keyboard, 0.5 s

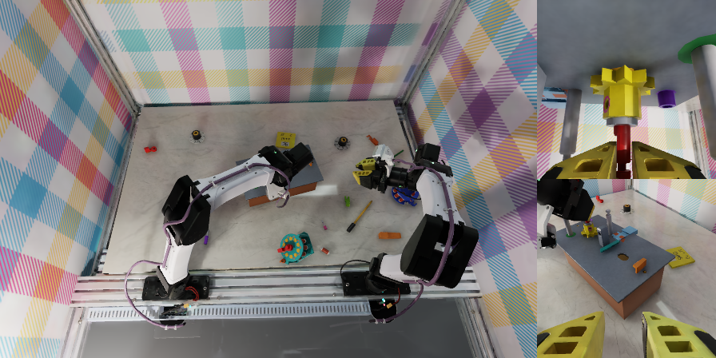R 262 753 457, -85 32 42, 45 3 89, 23. L -27 804 506, -31 72 62, -90 0 -45, 8. Camera 959, -1 87 49, 100 1 0

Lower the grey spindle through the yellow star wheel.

R> a30 f37 s16 k18 l5 z6 L> d2 r8 s2 z5
